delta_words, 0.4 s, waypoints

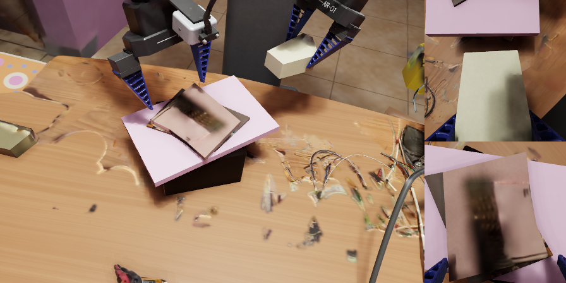R -44 360 378, 24 93 -28, -77 0 -64, 103. L 171 352 474, -41 88 -23, -50 0 87, 62. Camera 519, 3 79 61, 100 -4 0

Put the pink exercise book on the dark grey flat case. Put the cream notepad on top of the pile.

R left 96 up 21 away 53 tipnear 3 cw 10 tipright 2 open 1 L left 61 down 2 near 42 tipaway 0 close 41
